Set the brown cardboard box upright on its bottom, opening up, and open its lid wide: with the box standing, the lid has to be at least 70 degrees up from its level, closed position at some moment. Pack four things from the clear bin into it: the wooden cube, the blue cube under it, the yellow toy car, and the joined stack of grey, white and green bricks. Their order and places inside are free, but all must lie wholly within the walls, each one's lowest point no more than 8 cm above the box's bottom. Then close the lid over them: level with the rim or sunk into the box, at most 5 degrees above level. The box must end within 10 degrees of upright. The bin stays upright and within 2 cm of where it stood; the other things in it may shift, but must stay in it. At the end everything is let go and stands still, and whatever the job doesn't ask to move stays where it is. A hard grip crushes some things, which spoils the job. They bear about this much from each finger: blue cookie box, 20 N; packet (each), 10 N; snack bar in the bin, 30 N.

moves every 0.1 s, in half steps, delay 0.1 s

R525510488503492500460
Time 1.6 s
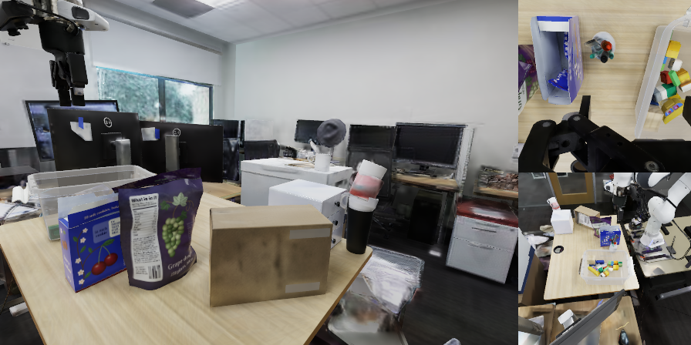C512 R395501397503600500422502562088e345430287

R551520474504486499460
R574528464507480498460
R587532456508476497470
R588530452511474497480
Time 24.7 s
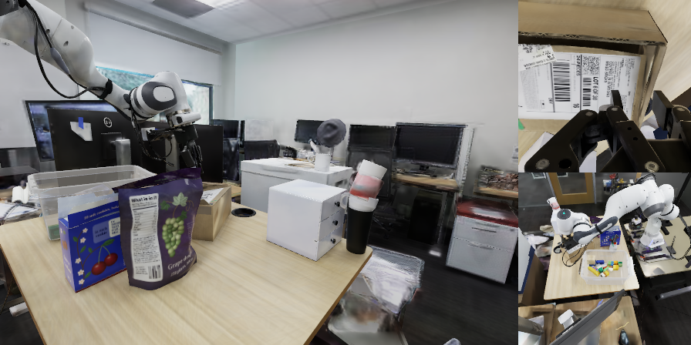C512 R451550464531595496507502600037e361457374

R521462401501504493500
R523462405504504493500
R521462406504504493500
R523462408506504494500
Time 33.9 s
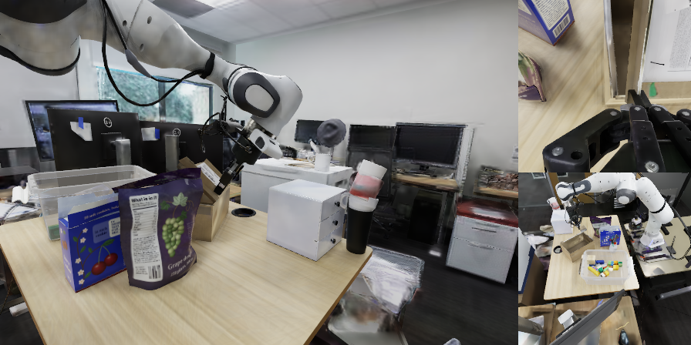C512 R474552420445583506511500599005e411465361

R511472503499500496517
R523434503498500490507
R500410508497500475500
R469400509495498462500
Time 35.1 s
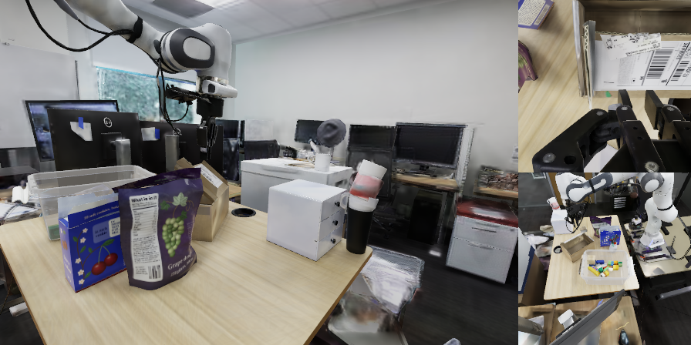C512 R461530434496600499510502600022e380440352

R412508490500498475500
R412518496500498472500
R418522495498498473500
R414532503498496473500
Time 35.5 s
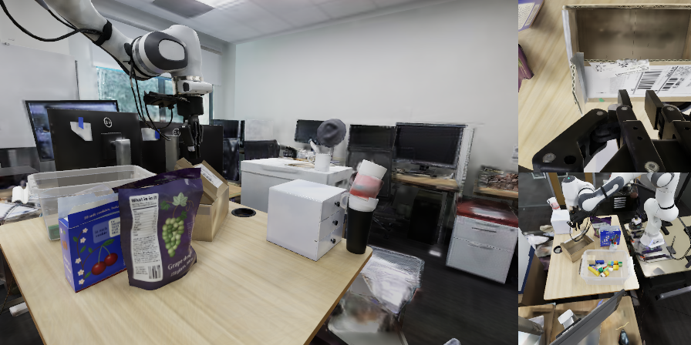C512 R452532439513599497510501599022e374435348

R414538508500496472500
R422538505498496473500
R445556499498496476500
R472572495498496476500
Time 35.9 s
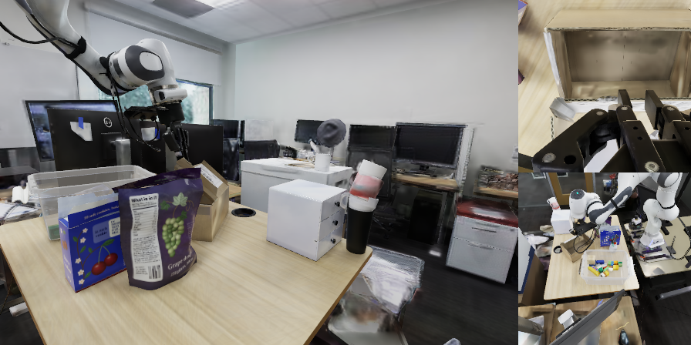C512 R442538445529596497510501599022e369435348

R494574489497498480500
R513584487496498482500
R524586490496498482500
R525576488496496485500
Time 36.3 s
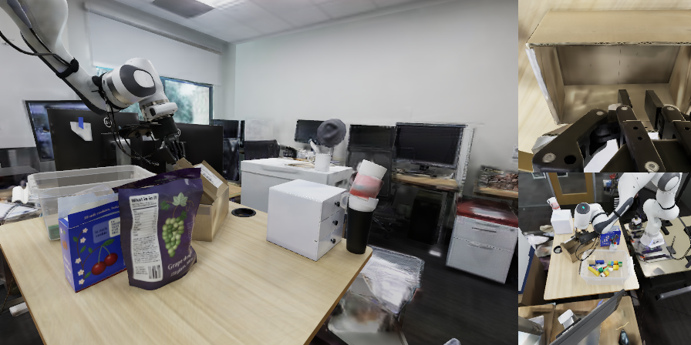C512 R443549447538592496510500599022e367438353

R544546484497496489500
R563516478497496494500
R569456475499498504500
R565410476500496514500
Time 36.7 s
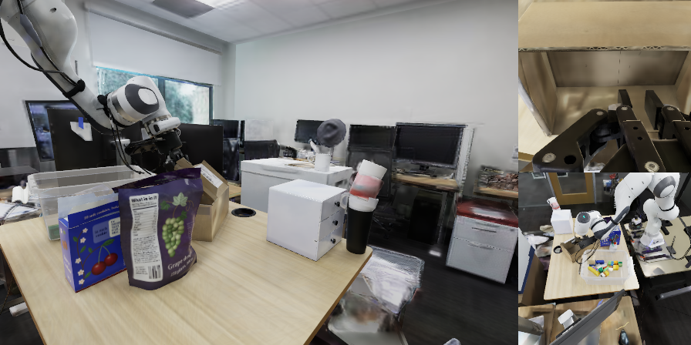C512 R450555447543590496511500599022e368442358

R558384478499494524500
R548372477499494533500
R551392474499492538500
R556418474501492542500
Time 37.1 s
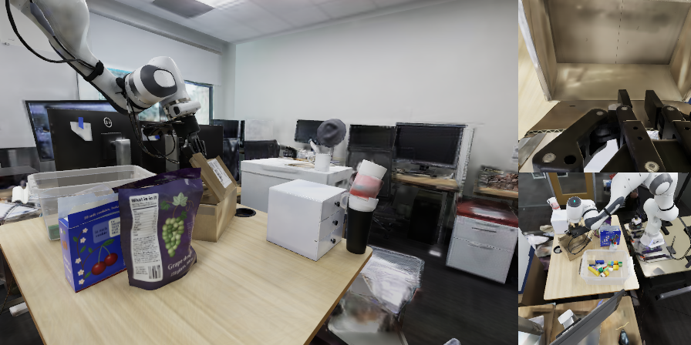C512 R461539446532595497512499599022e374441356

R548448477500492537500
R556476479499492533500
R561496486498492528500
R562508491498492525500
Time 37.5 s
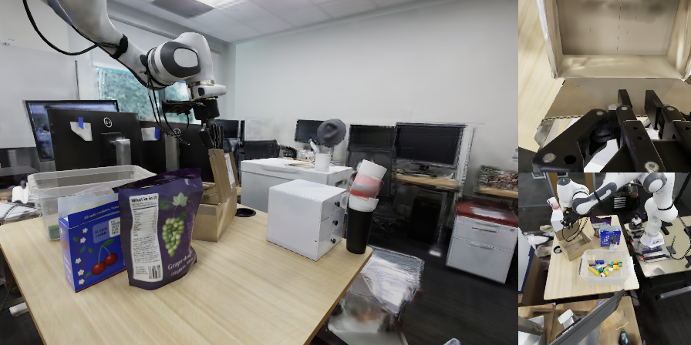C512 R471532443516599500512498599022e382442356

R545510494496492518500
R535516495497492511500
R525516497496492507500
R520514497497492506500
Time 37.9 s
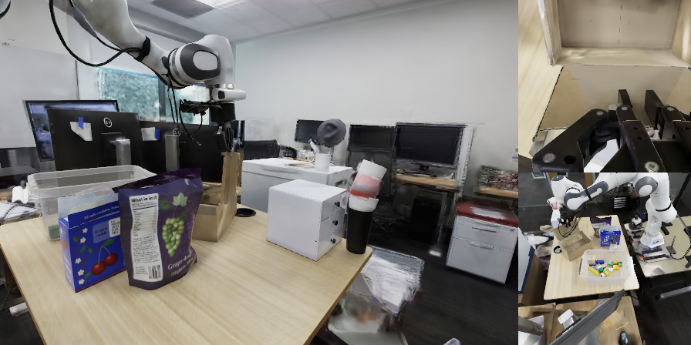C512 R479535443510599500512499599022e388448360

R518512493496492504500
R515508490499492504500
R514504488499492504500
R511502489499492504500
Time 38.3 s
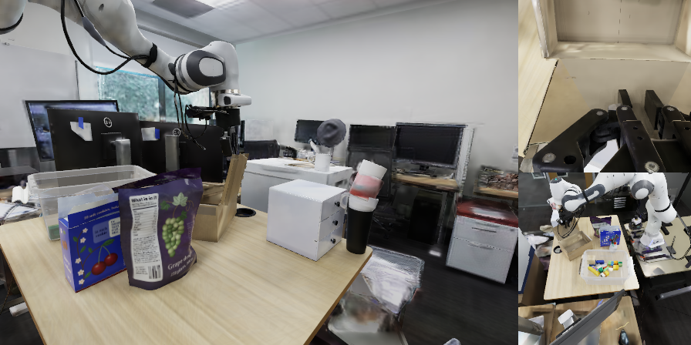C512 R482538443510599499512500599022e390450362

R511502489499494504500
R510502490499494504500
R507500490499494504500
R503498491499494504500
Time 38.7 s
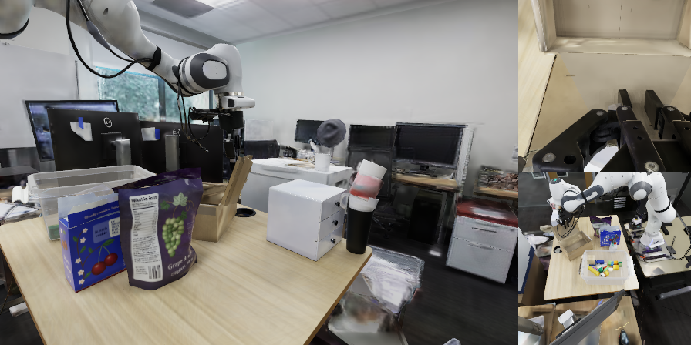C512 R485540443510599499512500599022e391452363

R498494490499492504500
R494492492499492504500
R493490490499492504500
R493490490499494504500
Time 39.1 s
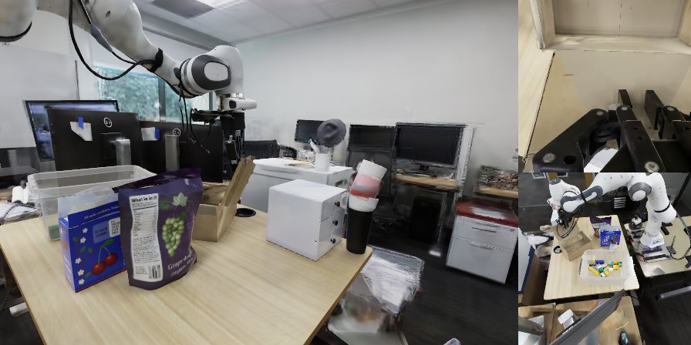C512 R486540443510599499511500599022e392453363

R493490490499496504500
R494492492
R494494494
R494494494
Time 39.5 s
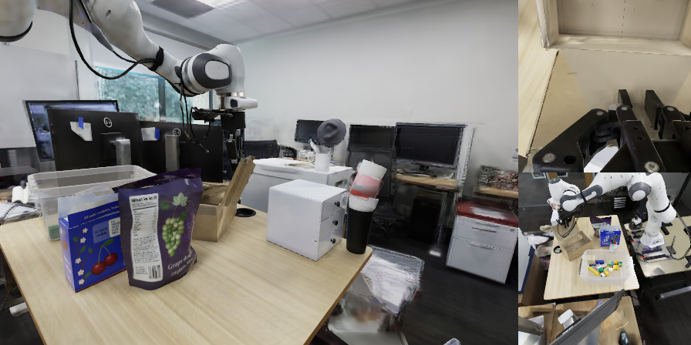C512 R485540442509600498509501600022e392453363

R494496497
R494496497
R494496497
R497498497
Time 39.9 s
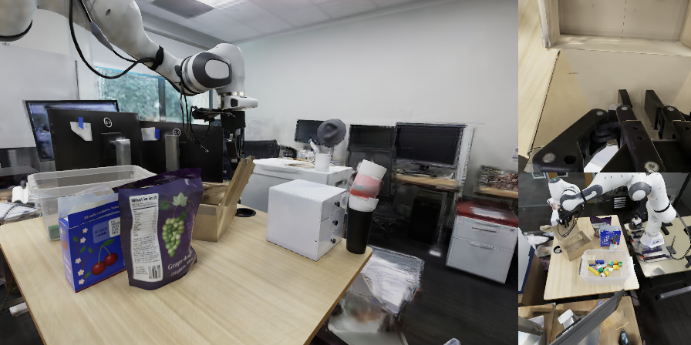C512 R485539442508600498509501600022e392452363

R497500497
R497502497
R497504497
R497504497
R497502497
hold
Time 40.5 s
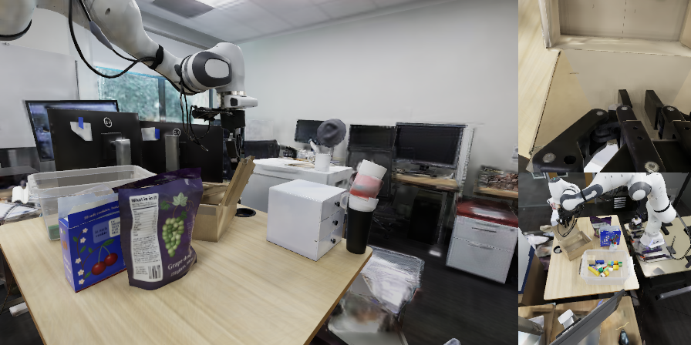C512 R485539442508600498509501600022e392452363

hold
hold
hold
hold
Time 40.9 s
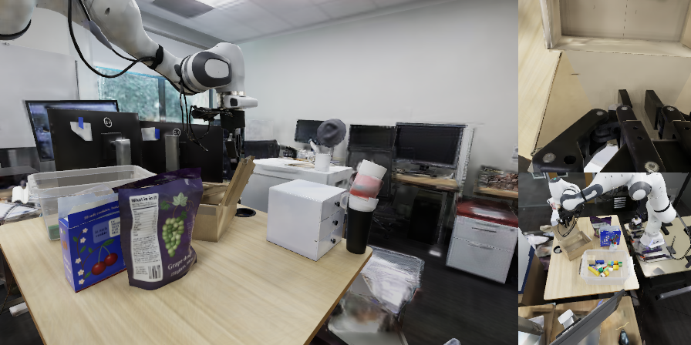C512 R485539441508600498509501600022e392452363

hold
hold
R472494506501500499537
R444488509501498499537
R431482511501500499534
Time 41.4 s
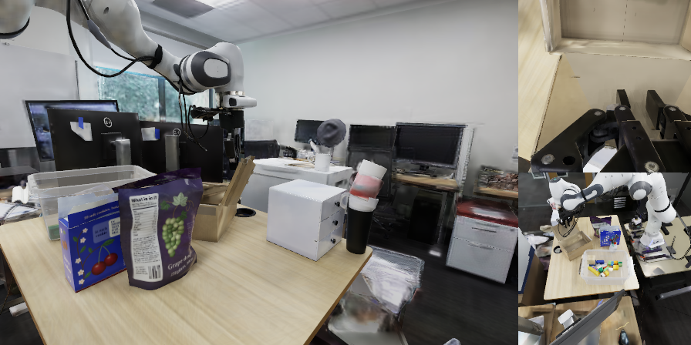C512 R482539442507600499508501600035e390450362

R421478510500500497524
R417474505499500499514
R417476503
R414478503499500499500
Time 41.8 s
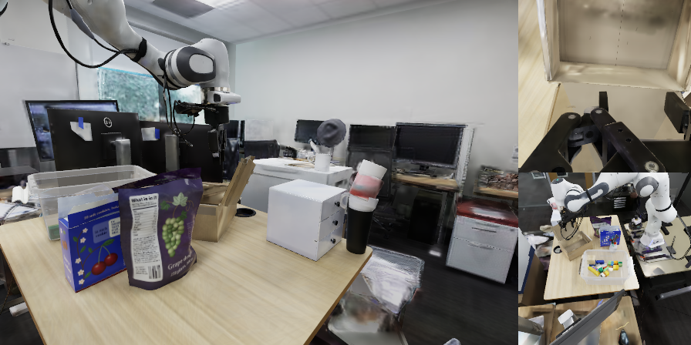C512 R468535445506600499506501600059e385445359

R414480503
R414482505500500497500
R414488505500500497500
R414494508501500499500
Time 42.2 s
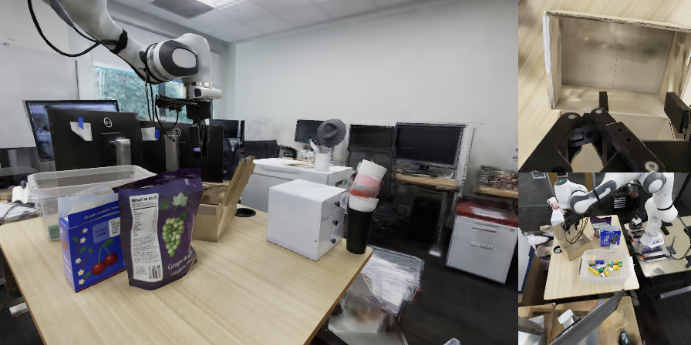C512 R453533447505600499504501600059e379441355

R417500508501500499500
R418504510500498497500
R420508511
R421510512500500497500
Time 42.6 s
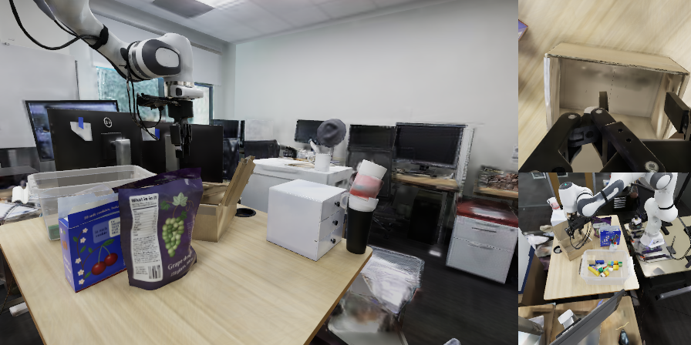C512 R438534450503600499501501600059e375438351

R422512514501500499500
R424514515501500499500
R427516515501500499500
R427520515500500497500
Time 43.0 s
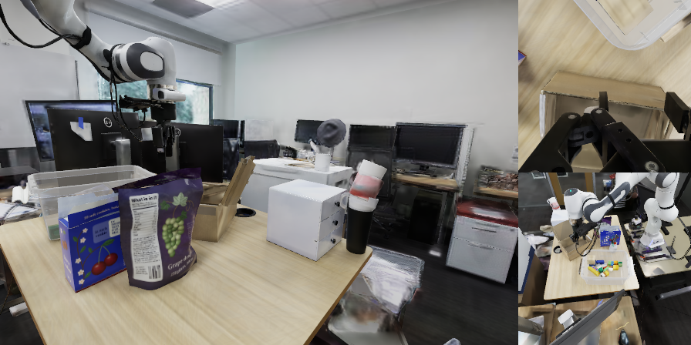C512 R423536452501600499498501600059e372436349

R428524517500500497500
R430526518501500496500
R431530519501500496500
R432532518501500496500
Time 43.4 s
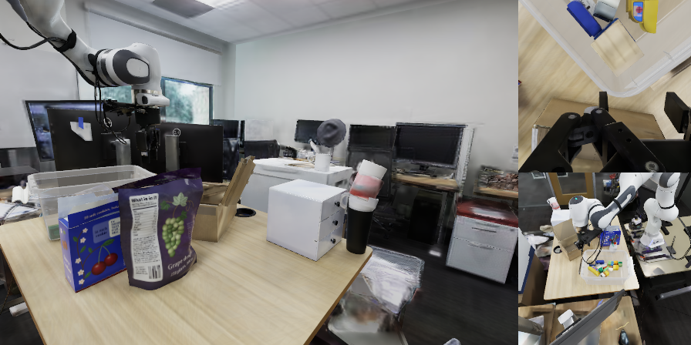C512 R409541455500600499495501600059e369436349

R434534519500500497500
R438542521
R442550522503502497500
R449554523
